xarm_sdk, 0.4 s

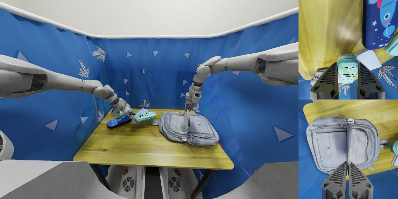R 356 -309 166, 14 1 -99, 28 96 5, 6. L 340 134 87, 21 -53 -82, 94 35 1, 83. Base. Camera -240 23 576, 89 0 -46, 0 -100 0
right.set_servo_cartesian([356.3, -309.5, 165.7, 177.3, 7.3, 163.7])
right.set_gripper_position(45)
left.set_servo_cartesian([340.3, 134.4, 87.4, 179.4, 34.7, 110.1])
left.set_gripper_position(588)
base.move(0.0, 0.0, 0.0)

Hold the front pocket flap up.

right.set_servo_cartesian([355.7, -312.1, 172.0, 177.9, 7.0, 163.7])
right.set_gripper_position(0)
left.set_servo_cartesian([340.5, 134.2, 87.5, 179.3, 34.8, 109.9])
left.set_gripper_position(422)
